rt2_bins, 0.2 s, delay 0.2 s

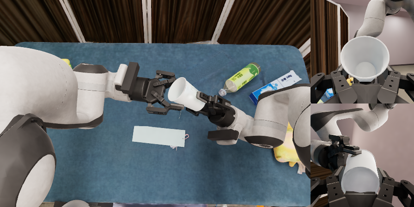R 393 -106 282, 10 81 57, -7 -57 82, 60. L 398 -75 287, -13 -98 17, -99 13 0, 65. Camera 137 -21 859, 37 3 -93, 10 -99 0

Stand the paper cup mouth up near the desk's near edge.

0 128 123 124 128 128 128 75 129 136 133 128 128 128 60
